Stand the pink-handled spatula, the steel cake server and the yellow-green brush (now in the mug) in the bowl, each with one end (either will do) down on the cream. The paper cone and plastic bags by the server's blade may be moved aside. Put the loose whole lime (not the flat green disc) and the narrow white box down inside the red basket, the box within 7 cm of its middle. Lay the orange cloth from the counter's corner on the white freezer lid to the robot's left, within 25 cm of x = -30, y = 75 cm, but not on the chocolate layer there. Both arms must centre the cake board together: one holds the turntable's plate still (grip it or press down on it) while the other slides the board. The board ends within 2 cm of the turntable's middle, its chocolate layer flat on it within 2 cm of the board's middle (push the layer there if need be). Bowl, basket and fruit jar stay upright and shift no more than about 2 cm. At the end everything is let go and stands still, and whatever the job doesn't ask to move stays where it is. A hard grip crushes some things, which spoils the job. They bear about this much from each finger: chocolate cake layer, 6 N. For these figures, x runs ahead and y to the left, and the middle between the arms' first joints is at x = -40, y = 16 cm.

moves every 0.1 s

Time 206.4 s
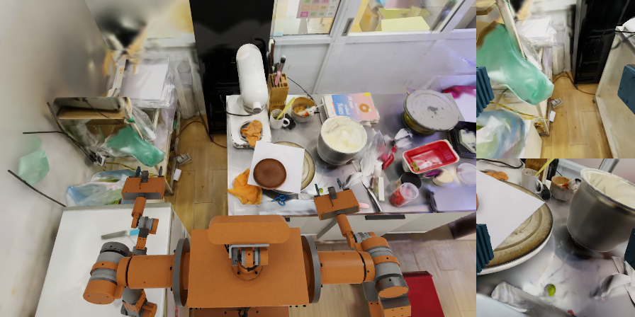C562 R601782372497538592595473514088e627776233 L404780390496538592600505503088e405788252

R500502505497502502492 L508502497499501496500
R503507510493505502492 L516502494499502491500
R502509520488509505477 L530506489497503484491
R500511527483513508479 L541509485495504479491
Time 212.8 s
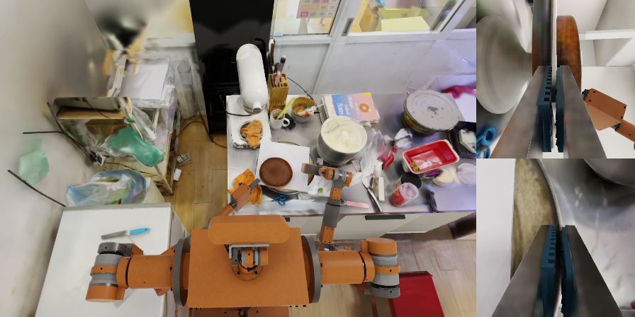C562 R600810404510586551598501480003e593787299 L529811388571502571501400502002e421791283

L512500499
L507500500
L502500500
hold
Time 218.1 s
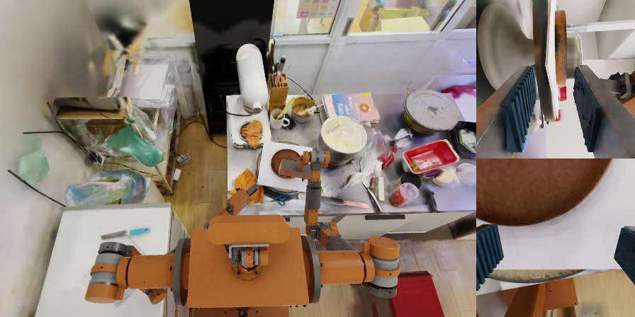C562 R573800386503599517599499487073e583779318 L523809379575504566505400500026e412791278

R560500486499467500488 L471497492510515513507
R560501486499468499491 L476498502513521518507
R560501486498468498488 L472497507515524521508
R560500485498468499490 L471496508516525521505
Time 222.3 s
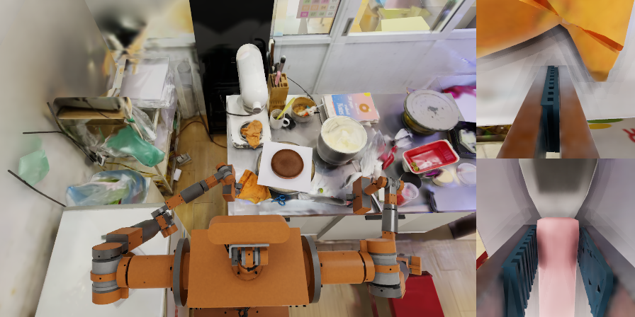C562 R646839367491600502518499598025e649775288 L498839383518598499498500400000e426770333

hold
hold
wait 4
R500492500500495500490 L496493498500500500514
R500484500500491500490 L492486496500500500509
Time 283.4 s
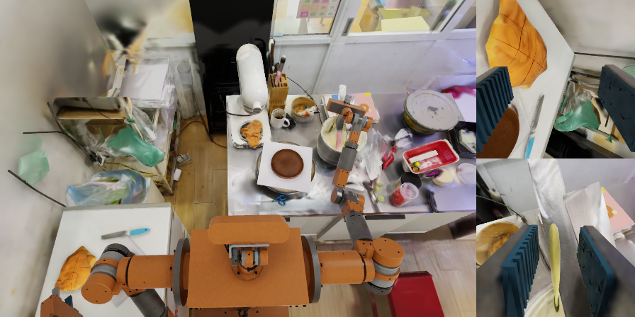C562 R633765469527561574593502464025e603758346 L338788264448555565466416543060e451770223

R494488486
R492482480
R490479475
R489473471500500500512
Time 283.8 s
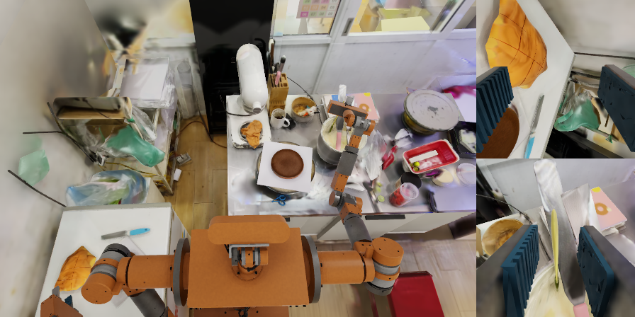C562 R629757459527562574593503464029e602761344 L338788264448555565466416543060e451770223

R487469468500500500512
R487467468501500500520
R487466468501500500516
R490474476500500499514
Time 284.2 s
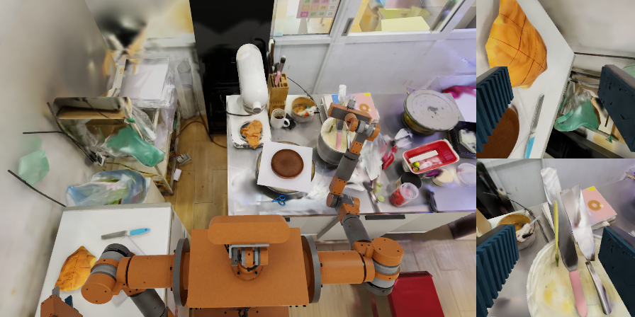C562 R624744445527562574593502464055e600761344 L338788264448555565466416543060e451770223

R493481484501499499507
R497491492
R500498498
hold
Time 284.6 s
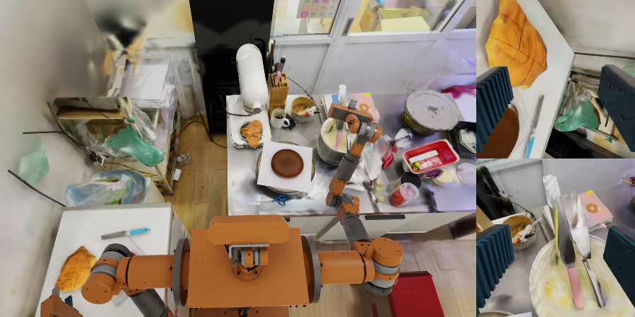C562 R623740442527561575593502464060e599761345 L338788264448555565466416543060e451770223

hold
hold
hold
hold
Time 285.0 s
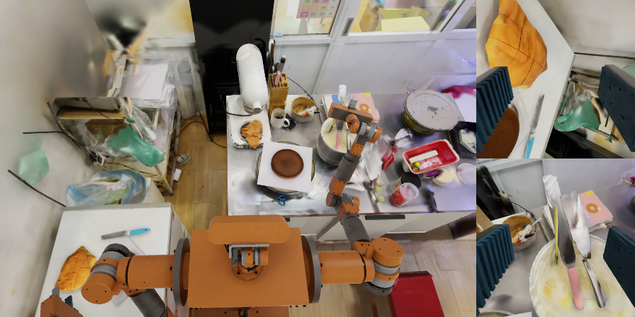C562 R623740442527561575593502464060e599761345 L338788264448555565466416543060e451770223

hold
hold
hold
hold
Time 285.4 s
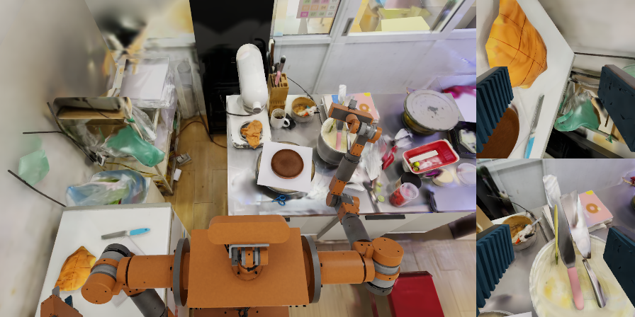C562 R623740442527561575593502464060e599761345 L338788264448555565466416543060e451770223

hold
hold
hold
hold
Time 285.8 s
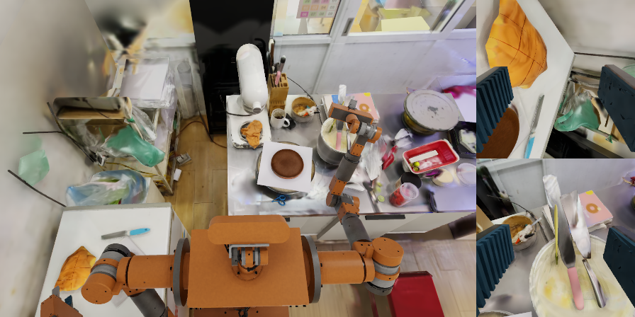C562 R623740442527561575593502464060e599761345 L338788264448555565466416543060e451770223

done
